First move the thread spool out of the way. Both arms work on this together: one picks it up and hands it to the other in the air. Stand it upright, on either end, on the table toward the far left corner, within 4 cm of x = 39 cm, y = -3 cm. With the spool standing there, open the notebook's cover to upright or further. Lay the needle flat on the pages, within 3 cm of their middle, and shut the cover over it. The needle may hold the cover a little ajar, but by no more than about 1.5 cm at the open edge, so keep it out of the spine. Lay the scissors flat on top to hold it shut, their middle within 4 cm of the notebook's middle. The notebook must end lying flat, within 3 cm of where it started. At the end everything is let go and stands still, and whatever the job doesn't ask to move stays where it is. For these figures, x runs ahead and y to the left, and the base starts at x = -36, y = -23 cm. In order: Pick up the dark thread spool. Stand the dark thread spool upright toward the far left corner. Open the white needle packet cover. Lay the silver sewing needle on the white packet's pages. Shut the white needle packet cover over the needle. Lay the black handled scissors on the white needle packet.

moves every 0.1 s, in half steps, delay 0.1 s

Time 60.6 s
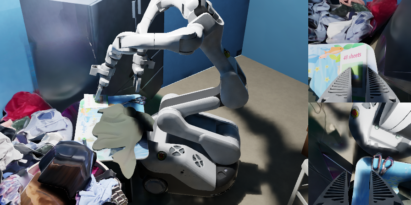C534 R468806733485599500521503402063e515694805 L406810710462592500497499600042e467674652 E500544

L503444504
L505448477500504500500
Re494486499 L509464450500508502500
R497500492e487486496 L509470434500508502500e491462421
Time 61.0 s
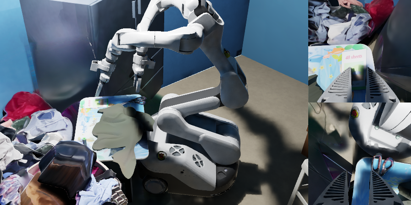C534 R469806733486599500521503402063e515693805 L409802706462592500500500600042e466668646 E500544

R490496485 L511466434502506502500
R493500483 L512468432502506502500
R495502491 L504476457
R494502487 L502476459500504502500
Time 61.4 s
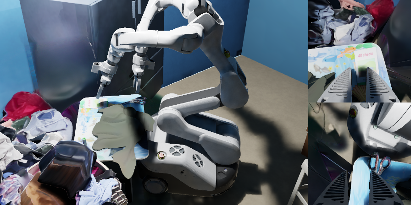C534 R468806730485599499522503403063e512692803 L411798694461592503505499600042e466661632 E500544

R495504479 L510472446500508502500e512454454
R494504473 L513468434500510502500e518446445
R498504484 L501470464502506502500
R498504484 L505472463502504502500
